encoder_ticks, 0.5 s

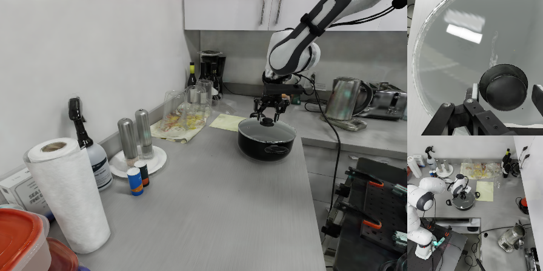R joints -2 17 -12 -127 4 144 35, 536 -130 148, 0 1 -100, 78 62 1, 65. Camera 255 647 491, 56 -68 -47, -77 -64 1
2026,2237,1912,599,2098,3691,2444,65

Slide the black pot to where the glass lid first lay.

2077,2138,1915,482,2054,3709,2528,88
